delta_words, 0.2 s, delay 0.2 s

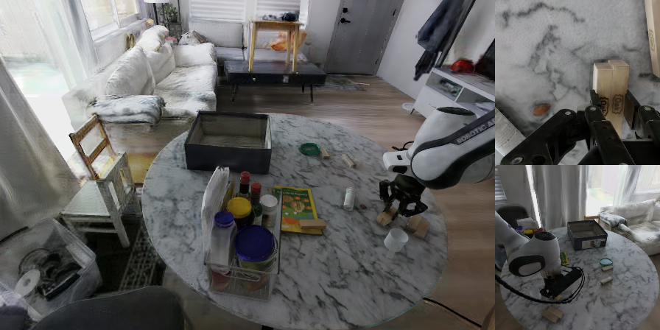R 474 552 505, 0 100 1, 52 0 -85, 27. Camera 583, 3 61 79, 100 -6 0

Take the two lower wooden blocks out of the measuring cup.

R left 1 down 1 near 1 tipnear 1 close 11
